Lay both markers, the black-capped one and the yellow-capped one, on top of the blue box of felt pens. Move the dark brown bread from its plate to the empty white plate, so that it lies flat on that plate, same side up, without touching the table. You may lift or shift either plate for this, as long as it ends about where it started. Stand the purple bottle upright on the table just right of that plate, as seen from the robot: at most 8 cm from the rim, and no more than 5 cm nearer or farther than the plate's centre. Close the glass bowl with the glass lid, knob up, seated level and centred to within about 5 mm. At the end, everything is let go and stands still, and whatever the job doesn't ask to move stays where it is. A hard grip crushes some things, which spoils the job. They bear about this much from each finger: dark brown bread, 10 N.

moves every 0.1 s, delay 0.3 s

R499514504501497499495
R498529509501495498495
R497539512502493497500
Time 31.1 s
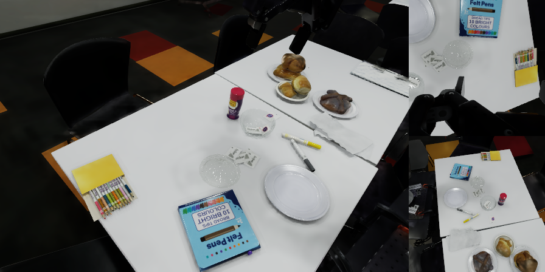C545 R530544339479598494411478461089e638470269

R496547515502491497494
R495549517503490496494
R495547516503490497500
R495546517504490497495
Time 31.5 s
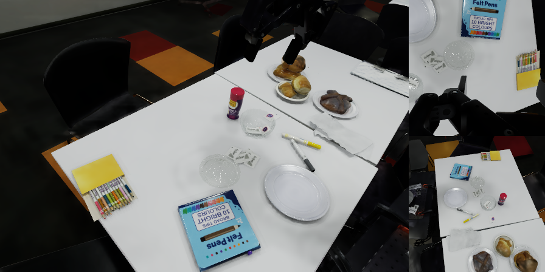C545 R530553341481598493412480457082e636470272

R495546516504490497495
R495544516504490496500
R495544515503490496495
R495545516503490497495
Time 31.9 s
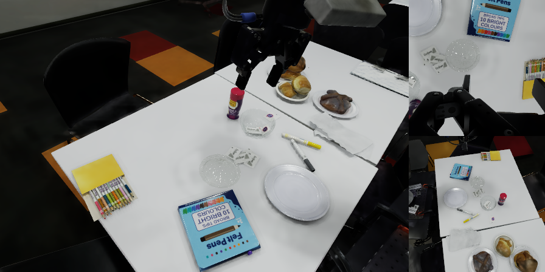C545 R529567346484599494415483450072e630470279

R495544516503490497500
R495545517503490497494
R495546517503490497494
R495544517503490497500
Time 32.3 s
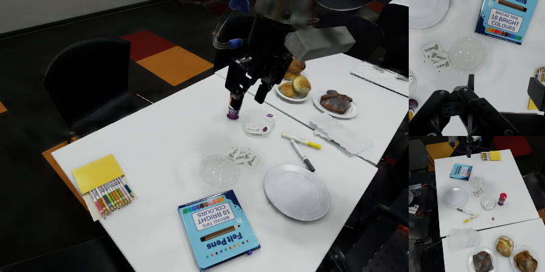C545 R528578349488599494419487443067e625472285

R494545518503490497495
R494545520503490497495
R493543521503490497500
R492543522503490497495
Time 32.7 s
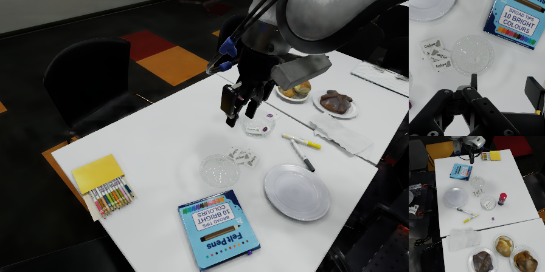C545 R527594353492600495424491436060e618475293

R492543523503490497495
R491541522503491497500
R492530519502493498500
R492526517502494498494
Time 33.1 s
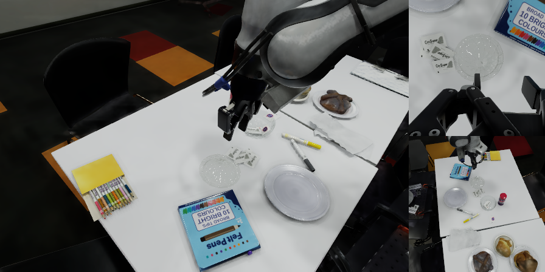C545 R527607356496600497430495429051e612479300

R492521515502494499494
R493518515503494499500
R493516513503494499500
R494514512503495499500
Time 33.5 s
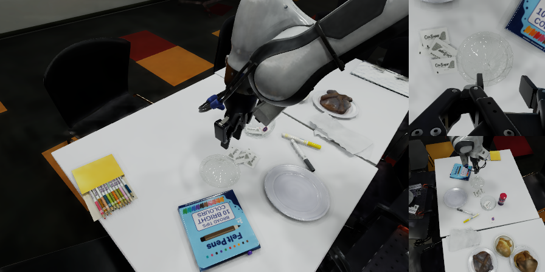C545 R526616359498600497433497426047e607483305

R494512511502496499500
R494510511502496499500
R494509511502496499500
R495509511502496499500
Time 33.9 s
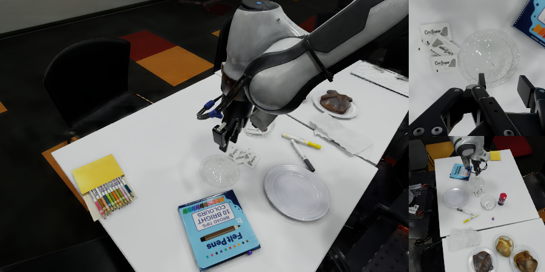C545 R525621361499600498436498423044e604486308

R495508510502496499500
R495506509502497499500
R495503508502497500500
R496501508502498500500
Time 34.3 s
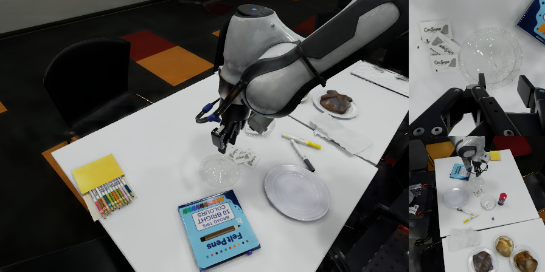C545 R525624362500600498437499422044e603487310

R496500507502498500500
R497499507
R497499507
R497500506
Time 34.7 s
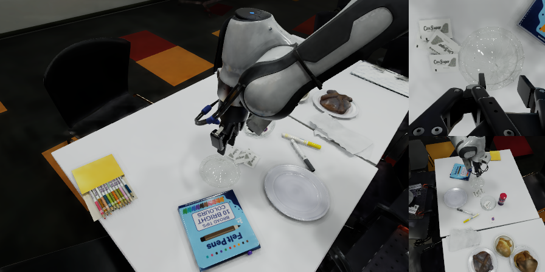C545 R525625362500600498438499422044e602488310

R498500504
R499501502
hold
hold
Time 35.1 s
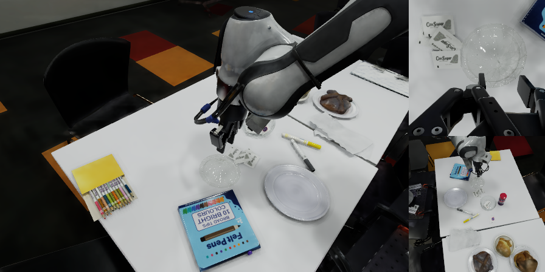C545 R524625364500600500439500421044e602488310

hold
hold
hold
R500513498500500500495
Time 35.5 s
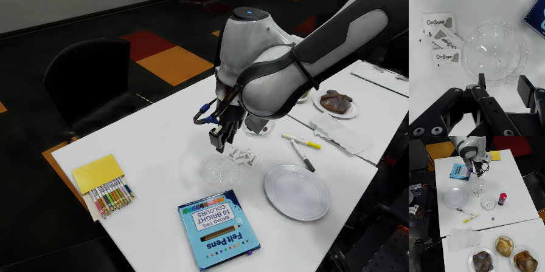C545 R524625364500600500439500421044e601489311

R500526497500500500495
R500535496500500500493
R501540496
R501535497
R500529498
R499519499
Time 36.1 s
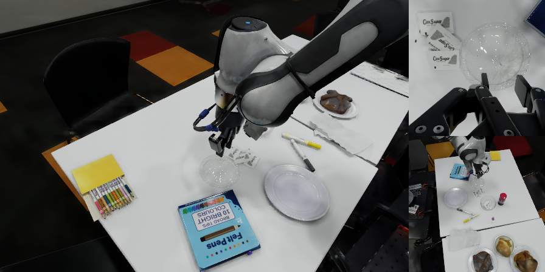C545 R524631364500600500440500420037e599491312

R498513500
R498506500
R498503501
R498500500501503500500
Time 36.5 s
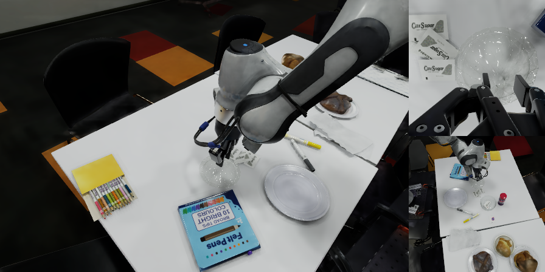C545 R524640363500600500441500419036e596496315

R499500500501503500500
R499500500500503500500
R499500499500503500500
R499500499500503500464
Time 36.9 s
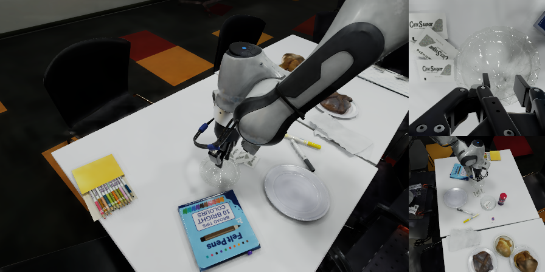C545 R524641363500600500441500419036e595496316

R500500499500502500464
R500500499500501500468
R500500499500500500478
R500500499500500500486
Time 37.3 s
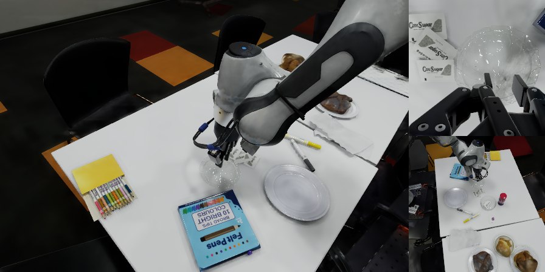C545 R524641363500600500439500421022e595496316

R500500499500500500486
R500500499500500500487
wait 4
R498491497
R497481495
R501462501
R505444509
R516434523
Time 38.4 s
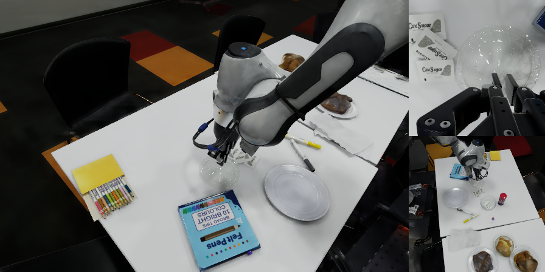C545 R523641363500600500439500421014e596495315

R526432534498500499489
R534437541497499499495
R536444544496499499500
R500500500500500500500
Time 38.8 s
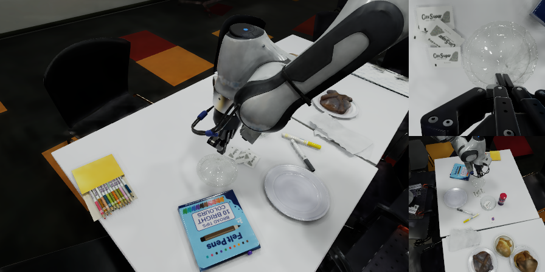C545 R524627369500600503438502421000e600491313

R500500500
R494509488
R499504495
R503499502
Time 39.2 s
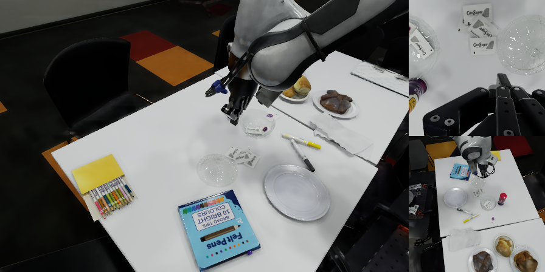C545 R529618378500600504437503422000e605487312

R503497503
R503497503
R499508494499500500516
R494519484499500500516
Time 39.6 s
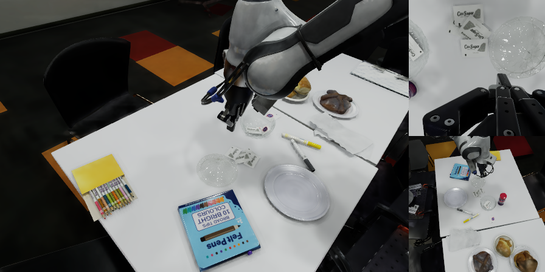C545 R528619376500600504438503422000e604488312

R492523480498500500512
R489532473498499500513
R487535471498499500510
R488537473498499500520
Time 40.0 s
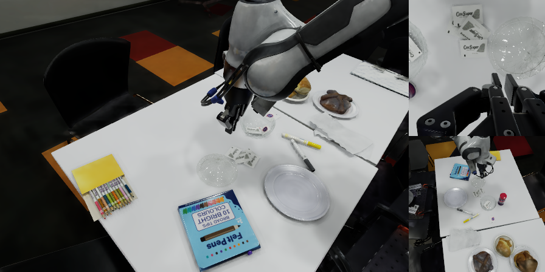C545 R527622374500600503438502422016e603489312

R489537476498499500512
R493533483499499500510
R496529490
R498521495
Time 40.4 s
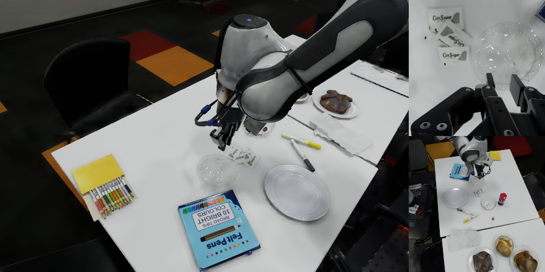C545 R524632367500600501438501421034e599492314

R499515498
R499509500
R498504501
R498502501
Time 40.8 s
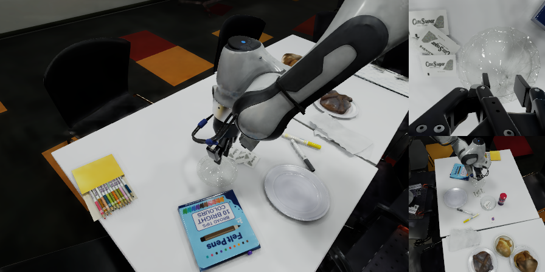C545 R523639364500600500439500421036e596496316

R498501502
R498501502
R498501502
R499501501500500499464
R499502501500500499464
R500502500500500499468
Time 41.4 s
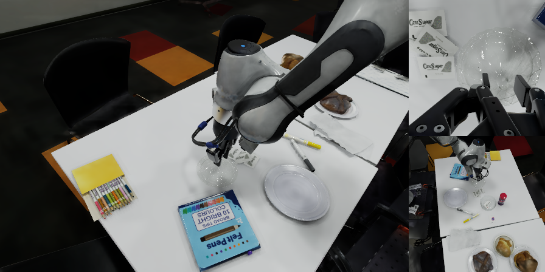C545 R523640364500600500439500421036e595497316

R500501500500500499478
R501501500500500499487
R501501499499500499487
R502501499499500499487
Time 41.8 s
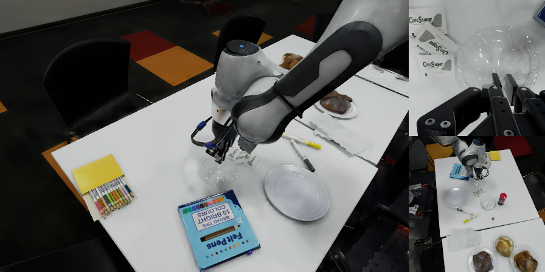C545 R522640364500600501439500421013e595497316

R502501499
R502501499
R502501499
R502501499
R503483501
R505464503
R510450513
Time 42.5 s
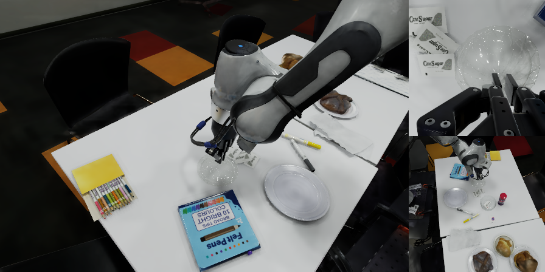C545 R522640364500600501439501421013e595497316

R514437521
R520434529
R524436532499499503490
R526442533499499503490
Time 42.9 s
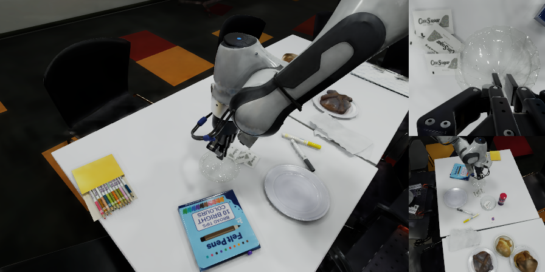C545 R524634368503600501438503422013e598494315

R526446533498498503490
R525448532498498503490
R523449532498497503490
R515461521499497504490
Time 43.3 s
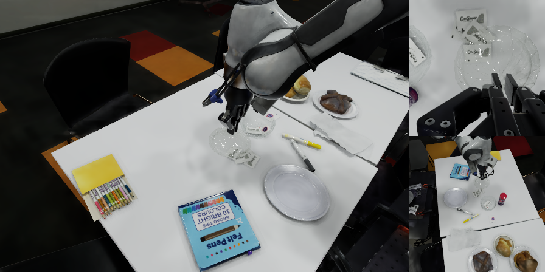C545 R532619380503600502437503422013e605488313

R507472509499497504490
R500483499499497503490
R497488493498497503490
R496490493498498503490
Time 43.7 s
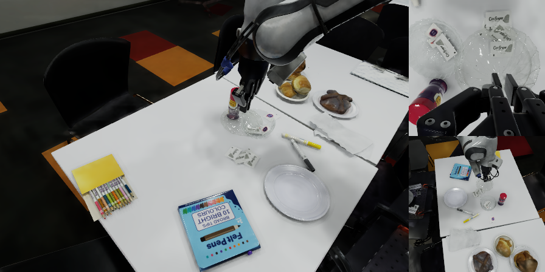C545 R539609389503600502437503422013e609486313

R496489494498498503490
R498490495499498503490
R500491497
R502494498
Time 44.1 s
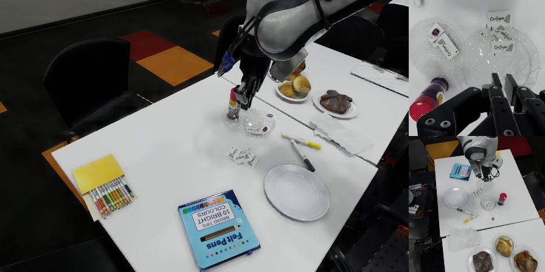C545 R538608388502600500438502422013e610485313

R503498498
R504502498
R503503498
R502503499
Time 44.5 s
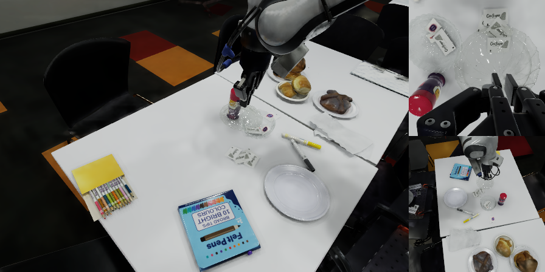C545 R537605388500600500439500421013e611484312

hold
R498500501
R498499502
R498499502
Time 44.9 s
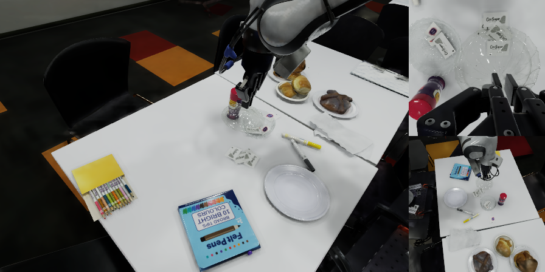C545 R539606387501600499439500421013e611484311

R498500502
R498500502
R499501502
R499501502
hold
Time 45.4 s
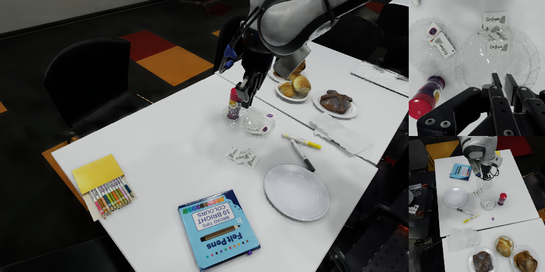C545 R538606387500600500439500421013e611484311

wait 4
R510500511
R520498522
R527497531
R532495537
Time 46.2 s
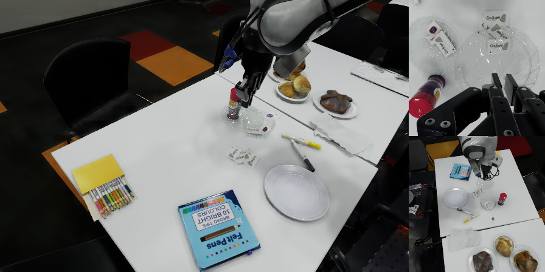C545 R539606388500600500439500421013e612484312

R532493539
R528492538
R527493538
R527495537
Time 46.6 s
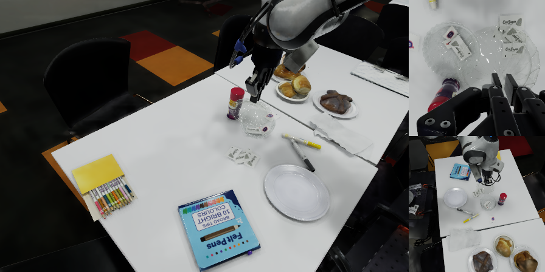C545 R548605397500600501438501421013e614484313

R524497534
R515514524
R506531514497499498490
R499530507497499498490
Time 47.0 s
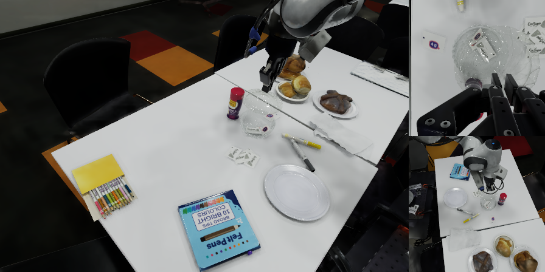C545 R558603407499600503438501421013e617485316

R494536505
R493536507
R493527508
R494526508
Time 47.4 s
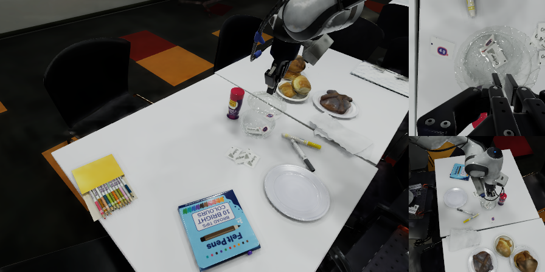C545 R561610409500600500438500422013e616487320

R495524508
R495519508
R496518508
R496516508
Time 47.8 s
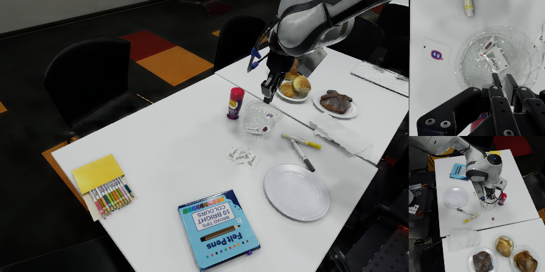C545 R561618409499600499438499422013e615490323

R496513508
R497512508
R497512508
R497511509
